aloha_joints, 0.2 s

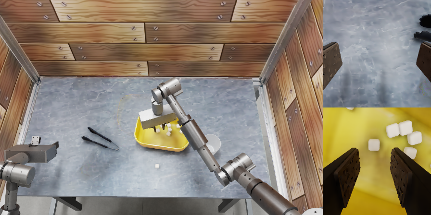R joints 157 -116 -84 -53 4 106 16, 492 -14 61, 4 0 -100, 31 -95 1, 31. L joints 93 113 -87 -137 7 94 -11, 373 437 146, 59 -1 -81, 0 -100 1, 78. Camera -34 -44 1188, 49 1 -87, 1 -100 -1
[1.623, 1.977, -1.514, -2.394, 0.127, 1.642, -0.192, 1.00, 2.744, -2.023, -1.464, -0.922, 0.068, 1.853, 0.284, 0.40]

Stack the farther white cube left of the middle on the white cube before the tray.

[1.627, 1.976, -1.522, -2.393, 0.120, 1.638, -0.188, 1.00, 2.741, -2.027, -1.459, -0.900, 0.060, 1.829, 0.315, 0.39]
